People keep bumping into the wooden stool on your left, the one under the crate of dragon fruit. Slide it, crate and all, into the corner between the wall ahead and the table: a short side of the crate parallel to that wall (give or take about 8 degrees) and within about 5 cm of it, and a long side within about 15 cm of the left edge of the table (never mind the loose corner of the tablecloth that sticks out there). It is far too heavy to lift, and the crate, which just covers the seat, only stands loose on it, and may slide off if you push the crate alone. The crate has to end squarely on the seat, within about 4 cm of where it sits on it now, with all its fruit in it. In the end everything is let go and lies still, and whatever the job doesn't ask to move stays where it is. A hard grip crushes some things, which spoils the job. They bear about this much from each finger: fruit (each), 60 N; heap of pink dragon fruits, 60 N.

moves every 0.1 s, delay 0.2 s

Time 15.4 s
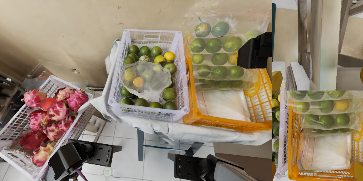C565 R571563291504588547599501490093 L379718229507541591401513502093

L479509499493500510500
L476507495493499511500
L476506495493499511500
L478505497494500510500
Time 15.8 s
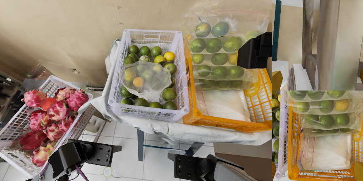C565 R571563291504588547599501490093 L382720238512540591401515506093

L478504497494500509500
L478504497495500509500
L479504497495500509500
L479503497495500509500
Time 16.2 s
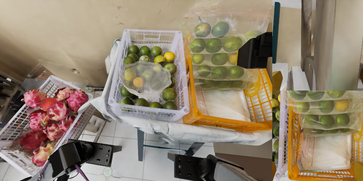C565 R571563291504588547599501490093 L381721240512541591401514507093

L480503496495500509500
L480503493495500509500
L478502490495499509500
L478501489495499509500
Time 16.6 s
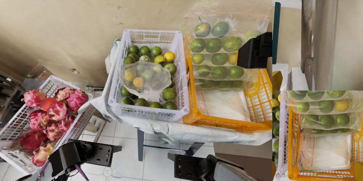C565 R571563291504588547599501490093 L381722243513541590401514508093

L478501489495499509500
L478501489495500509500
L480501490496500508500
L486501493497500506500
